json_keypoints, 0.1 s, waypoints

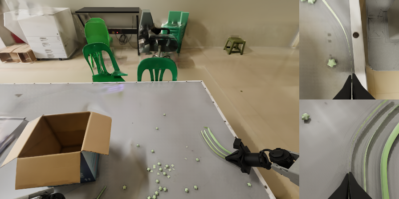R 538 -328 20, 43 56 -71, 79 -61 0, 1. L 278 211 50, -1 -51 -86, -100 3 -1, 2. Base. Camera 157 57 693, 78 0 -63, 0 -100 1
{"right": {"points": [486.2, -395.6, 105.4, 529.4, -322.1, 20.3, 545.9, -334.7, 20.3]}, "left": {"points": [278.9, 272.4, 153.2, 267.3, 211.5, 49.9, 288.9, 210.8, 50.1]}, "base": [0.0, 0.0, 0.000]}

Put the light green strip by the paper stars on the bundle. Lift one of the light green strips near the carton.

{"right": {"points": [485.9, -396.0, 104.8, 524.1, -318.1, 20.2, 551.2, -338.7, 20.4]}, "left": {"points": [279.9, 272.7, 154.0, 268.7, 211.8, 50.8, 288.6, 211.2, 50.9]}, "base": [-0.3, 0.0, 0.000]}
